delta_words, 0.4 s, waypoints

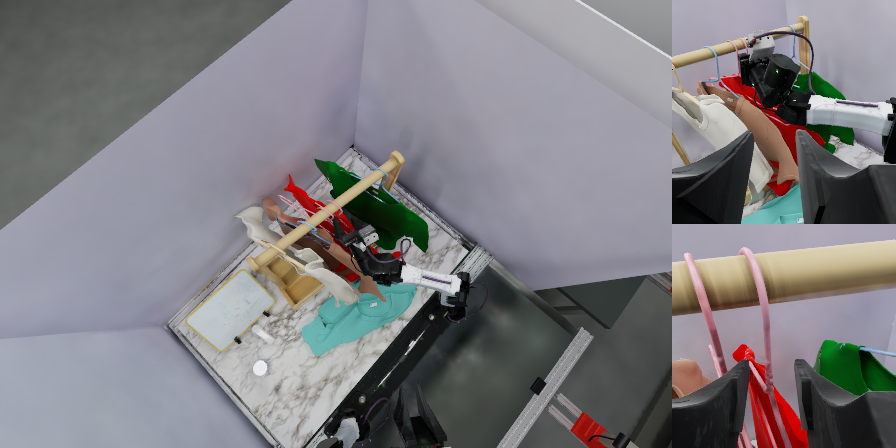R 9 975 304, -46 -33 82, 86 7 51, 38. L 172 849 -163, -6 -25 96, 99 10 9, 35. Camera 1478, 0 96 27, 100 0 0

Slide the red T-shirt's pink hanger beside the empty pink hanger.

R left 1 up 1 near 1 close 29 L right 0 tipaway 0
